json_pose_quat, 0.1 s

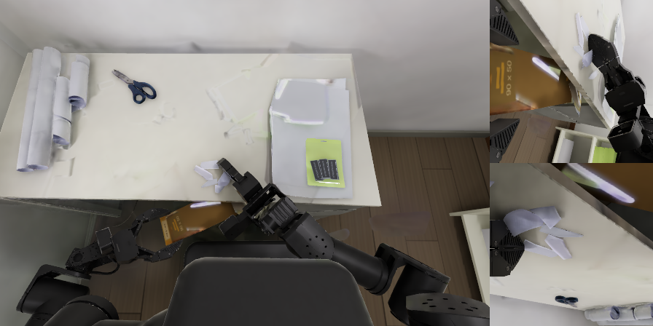R 372 79 13, 66 56 -50, 35 36 86, 0. L 189 210 -29, 42 -82 -39, -88 -47 5, 91. Camera 147 9 724, 30 0 -95, 1 -100 0
{"right": {"position": [0.372, 0.079, 0.013], "rotation": [0.221, 0.345, 0.795, 0.447], "gripper": 0.000}, "left": {"position": [0.189, 0.210, -0.029], "rotation": [0.302, 0.724, -0.416, 0.460], "gripper": 0.091}}

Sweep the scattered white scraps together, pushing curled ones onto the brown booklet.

{"right": {"position": [0.364, 0.085, 0.008], "rotation": [0.210, 0.342, 0.800, 0.445]}, "left": {"position": [0.190, 0.208, -0.028], "rotation": [0.298, 0.728, -0.409, 0.463], "gripper": 0.070}}
